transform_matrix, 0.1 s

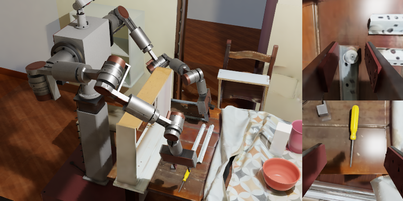R 652 -342 131, 9 38 -92, 100 -4 9, 60. L 661 204 36, 25 0 -97, 2 -100 0, 28. Camera 906 -1477 1296, -28 78 -56, 94 34 0
right matrix: 0.002 0.996 0.094 0.652 0.926 -0.037 0.375 -0.342 0.377 0.087 -0.922 0.131; gripper: 0.060
left matrix: 0.968 0.015 0.250 0.661 0.016 -1.000 0.000 0.204 0.250 0.004 -0.968 0.036; gripper: 0.028

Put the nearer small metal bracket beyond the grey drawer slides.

right matrix: 0.000 0.996 0.094 0.653 0.926 -0.035 0.375 -0.342 0.376 0.087 -0.922 0.131; gripper: 0.059
left matrix: 0.968 -0.047 0.247 0.654 -0.044 -0.999 -0.015 0.209 0.248 0.003 -0.969 0.064; gripper: 0.027
